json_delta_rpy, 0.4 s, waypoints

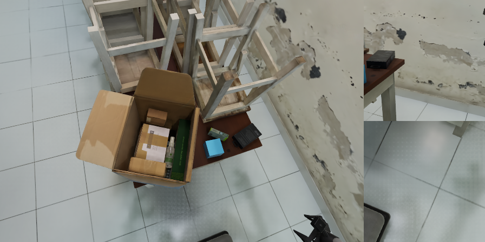R 341 -382 141, 53 23 -82, 41 -91 1, 89. L 373 227 264, 36 -93 10, -93 -36 1, 89. Base. Camera 653 194 1068, 33 -20 -92, -31 -94 9

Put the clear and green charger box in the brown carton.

{"right": {"position": {"x": 0.0, "y": -0.1, "z": 0.0}, "rotation": {"roll": -0.1, "pitch": -0.1, "yaw": 0.0}}, "left": {"position": {"x": 0.2, "y": -0.1, "z": 0.0}}, "base": {"forward": 18.9, "left": -6.1, "turn_left": 1.4}}
